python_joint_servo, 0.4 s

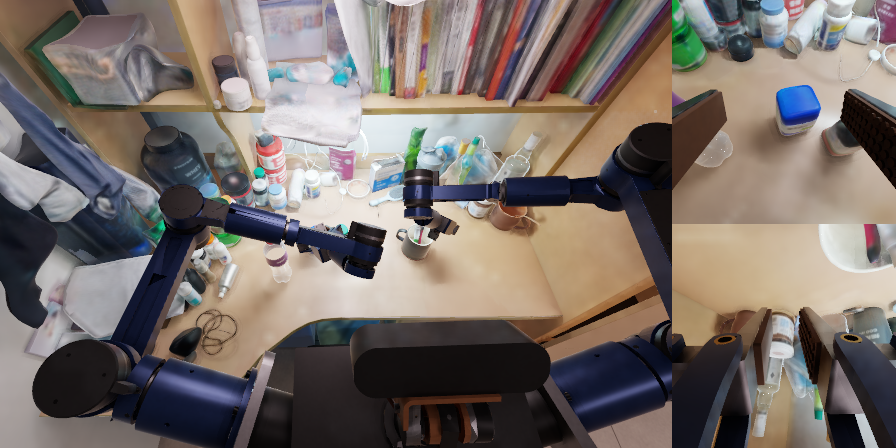R joints 5 68 -85 68 102 -62, 464 -274 183, 39 -52 -76, 67 72 -15, 19. L joints -8 85 -88 125 -102 56, 442 138 192, 69 33 -65, 43 -90 0, 74. Camera -56 91 985, 56 -2 -83, -4 -100 0
right.servo_j([0.091, 1.193, -1.487, 1.182, 1.785, -1.081])
right.gripper.move(0.019)
left.servo_j([-0.145, 1.490, -1.528, 2.178, -1.789, 0.971])
left.gripper.move(0.074)

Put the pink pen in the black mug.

finish()
